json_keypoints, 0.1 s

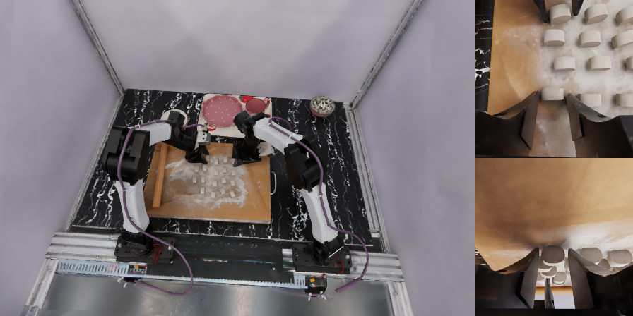R 356 7 33, -4 14 -99, -98 -20 1, 37. L 364 132 39, -1 -83 -56, -100 1 1, 38. Camera -162 1 934, 51 0 -86, 4 -100 2
{"right": {"points": [361.4, -9.0, 152.1, 384.4, 13.2, 33.0, 328.1, 1.8, 33.8]}, "left": {"points": [365.4, 231.0, 107.2, 334.8, 132.3, 39.8, 392.6, 131.7, 39.1]}}

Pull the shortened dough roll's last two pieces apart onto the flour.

{"right": {"points": [360.5, -10.1, 155.3, 384.5, 12.4, 36.1, 326.1, 0.5, 37.0]}, "left": {"points": [365.3, 231.2, 110.9, 334.1, 132.5, 43.5, 393.2, 131.9, 42.9]}}
